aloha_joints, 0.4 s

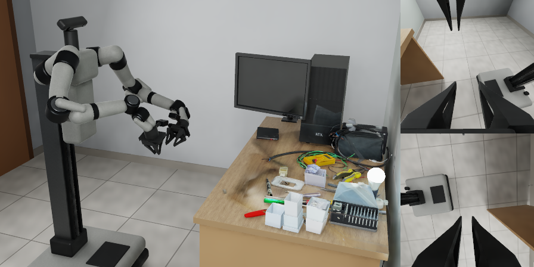R joints -30 49 -47 -125 -5 56 -56, 451 -78 114, 6 34 -94, 99 -15 1, 18. L joints -5 43 -16 -101 8 -6 -82, 449 91 90, -17 -85 -50, -98 20 0, 41. Torso joints 615. Base. Camera 1154 -1673 829, -29 90 -34, 95 30 0
[-0.087, 0.747, -0.285, -1.757, 0.146, -0.099, -1.428, 0.46, -0.517, 0.857, -0.829, -2.190, -0.086, 0.984, -0.984, 0.19, 0.615, 0.000, 0.000, 0.000]

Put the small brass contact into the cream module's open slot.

[-0.087, 0.747, -0.286, -1.757, 0.146, -0.099, -1.428, 0.46, -0.517, 0.857, -0.829, -2.190, -0.085, 0.984, -0.984, 0.19, 0.615, 0.020, -0.003, 0.008]
